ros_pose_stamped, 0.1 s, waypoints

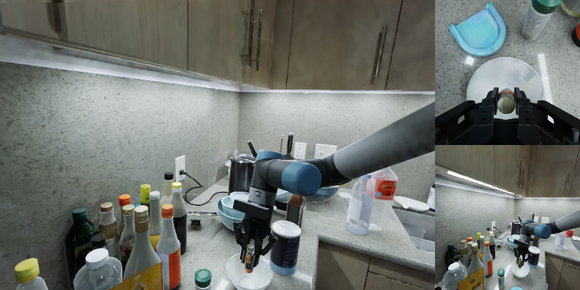R 661 91 96, -12 30 -95, 92 38 0, 22. Camera 286 454 524, 82 -53 -21, -54 -84 3
pose: {position: {x: 0.6608, y: 0.0907, z: 0.0957}, orientation: {x: -0.547, y: -0.821, z: -0.091, w: 0.136}}
gripper: {position: 0.0216}

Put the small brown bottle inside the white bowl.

pose: {position: {x: 0.6591, y: 0.0913, z: 0.0753}, orientation: {x: -0.547, y: -0.821, z: -0.089, w: 0.138}}
gripper: {position: 0.0000}
